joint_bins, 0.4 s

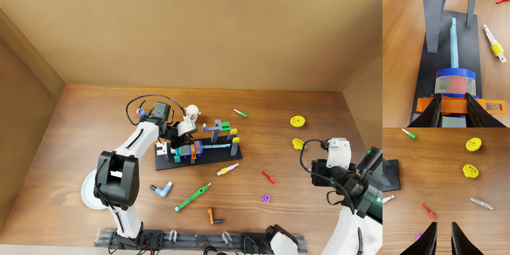R joints -36 60 80 -75 -17 -29, 220 -343 308, 62 -7 -78, -4 -100 6, 16. L joints -10 111 80 -42 45 57, 381 51 121, 6 -74 -67, -97 -22 15, 23. Camera 12 40 895, 49 1 -87, 3 -100 0

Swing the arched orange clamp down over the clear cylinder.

128 128 128 128 128 128 45 127 124 121 137 126 127 25
